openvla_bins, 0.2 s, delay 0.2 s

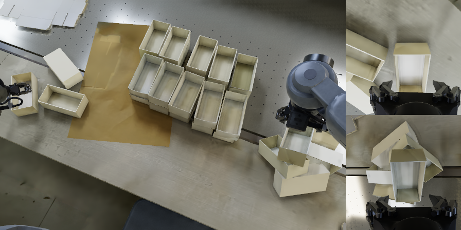R 380 35 842, 34 32 88, -87 -26 43, 89. L -563 -83 1026, -12 -7 99, -97 22 -11, 89. Camera 967, 0 -43 -90

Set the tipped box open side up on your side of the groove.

133 134 144 127 127 128 255 128 128 128 128 128 128 255
